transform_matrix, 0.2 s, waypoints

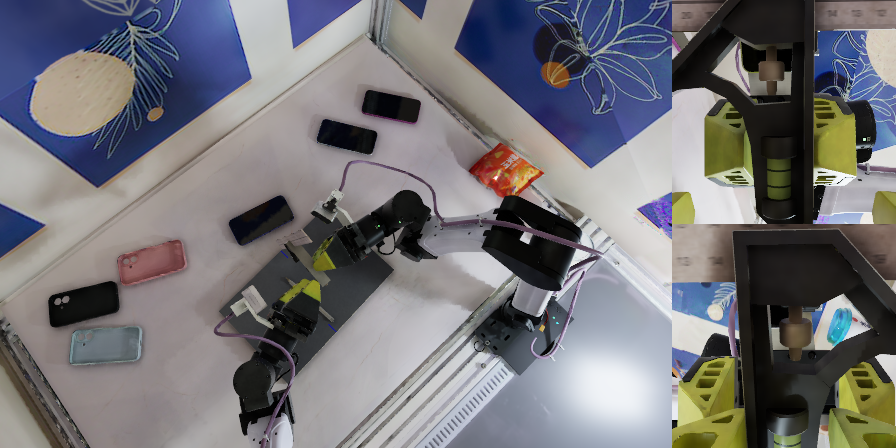R 338 -23 219, 11 99 11, 31 7 -95, 28. L 320 11 218, 35 -94 6, -32 -6 95, 68. Camera 195 58 999, 22 -20 -96, -66 -75 0
right matrix: 0.945 0.310 0.109 0.338 -0.136 0.067 0.989 -0.023 0.299 -0.948 0.105 0.219; gripper: 0.028
left matrix: 0.882 -0.316 0.349 0.320 0.349 -0.060 -0.935 0.011 0.316 0.947 0.057 0.218; gripper: 0.068

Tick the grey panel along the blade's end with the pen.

right gripper: 0.000
left matrix: 0.873 -0.315 0.372 0.320 0.374 -0.057 -0.926 0.001 0.313 0.947 0.068 0.216
